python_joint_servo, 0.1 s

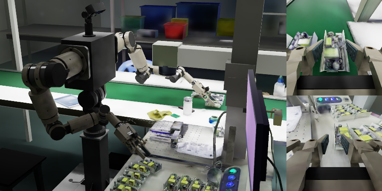R joints 97 -105 42 84 -61 -77 -109, 436 -307 30, 81 -30 -50, -34 -94 0, 30. L joints -102 -64 112 -89 -7 45 -28, 627 552 7, 76 0 -64, 0 -100 0, 49. Camera 898 -1615 833, -32 88 -34, 94 34 0
right.servo_j([1.693, -1.824, 0.734, 1.470, -1.058, -1.343, -1.910])
right.gripper.move(0.030)
left.servo_j([-1.782, -1.113, 1.963, -1.556, -0.129, 0.782, -0.491])
left.gripper.move(0.049)

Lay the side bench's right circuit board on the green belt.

right.servo_j([1.694, -1.819, 0.731, 1.464, -1.057, -1.341, -1.901])
left.servo_j([-1.781, -1.114, 1.961, -1.550, -0.129, 0.775, -0.490])
left.gripper.move(0.006)
